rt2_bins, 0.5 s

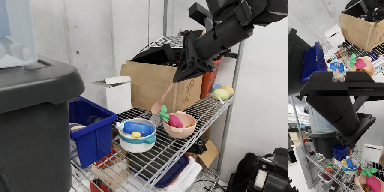R 494 -98 232, 83 -6 -55, -32 -86 -39, 3. Camera 241 291 358, 65 -67 -36, -72 -70 0

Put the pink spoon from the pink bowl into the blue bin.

0 136 170 135 102 127 164 255
